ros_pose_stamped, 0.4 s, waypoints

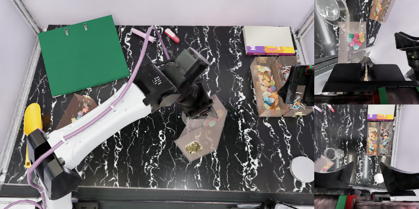R 334 -366 245, 71 9 -70, 6 -100 -7, 87. L 261 -128 245, 17 -62 -77, 24 -73 64, 2. Camera 7 1 850, 41 3 -91, 3 -100 -2
right_pose: {position: {x: 0.3342, y: -0.3656, z: 0.2451}, orientation: {x: -0.922, y: -0.015, z: -0.385, w: 0.045}}
right_gripper: {position: 0.0868}
left_pose: {position: {x: 0.2608, y: -0.1281, z: 0.2453}, orientation: {x: 0.929, y: 0.144, z: 0.039, w: 0.339}}
left_gripper: {position: 0.0020}

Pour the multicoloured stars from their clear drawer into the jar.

right_pose: {position: {x: 0.3344, y: -0.3653, z: 0.2453}, orientation: {x: -0.922, y: -0.016, z: -0.385, w: 0.045}}
left_pose: {position: {x: 0.2630, y: -0.1467, z: 0.2560}, orientation: {x: 0.912, y: 0.157, z: 0.024, w: 0.379}}
left_gripper: {position: 0.0000}
